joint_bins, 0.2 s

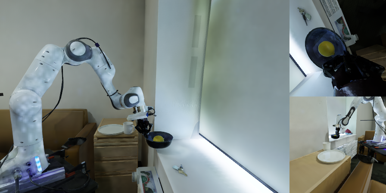R joints -12 29 -11 -117 -15 153 -25, 573 -266 111, 6 -24 -97, -26 93 -24, 10. Camera -207 -847 516, 79 60 -13, 61 -79 0

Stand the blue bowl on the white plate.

131 112 126 112 123 127 133 1
